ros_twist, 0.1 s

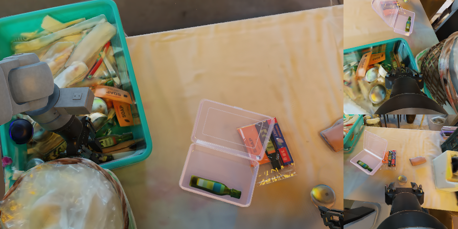R 251 -321 55, 43 7 -90, 17 -99 0, 73. L 409 180 27, -21 -27 -94, -97 20 16, 26. Camera 116 42 975, 37 -4 -93, -10 -100 0

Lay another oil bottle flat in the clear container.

right_twist: {linear: {x: 0.000, y: 0.000, z: 0.000}, angular: {x: 0.00, y: 0.00, z: 0.00}}
right_gripper: {position: 0.074}
left_twist: {linear: {x: 0.015, y: 0.005, z: 0.005}, angular: {x: 0.00, y: -0.03, z: 0.02}}
left_gripper: {position: 0.000}
